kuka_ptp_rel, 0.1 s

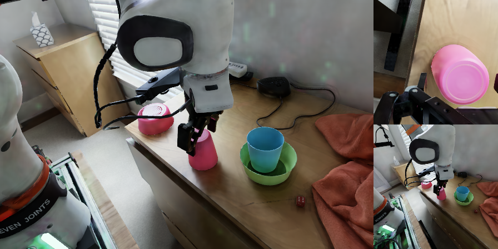R joints 37 0 -47 -160 22 155 42, 347 -49 61, -6 17 -98, 95 30 0, 88. Camera 124 -398 450, 38 69 -62, 79 -59 -16

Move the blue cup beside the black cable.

PTP_REL {A1 -0.28, A2 -0.55, A3 -0.19, A4 0.14, A5 -0.81, A6 -0.60, A7 0.38}
GRIP(88.4)
